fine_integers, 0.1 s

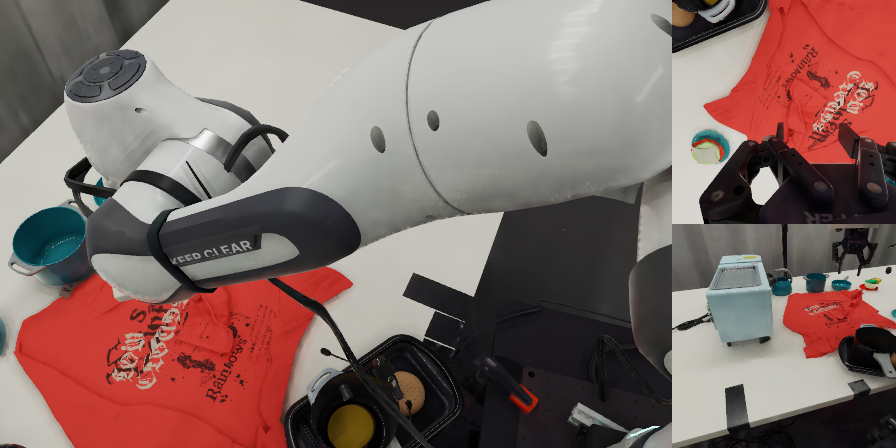R 616 -77 192, -1 -3 -100, 85 53 -2, 65. Camera 341 237 847, 15 -56 -82, -96 -27 0
61584,-7680,19199,15207,27464,-433,6462

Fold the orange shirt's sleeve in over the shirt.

54279,-7411,25053,15216,27544,-110,8515
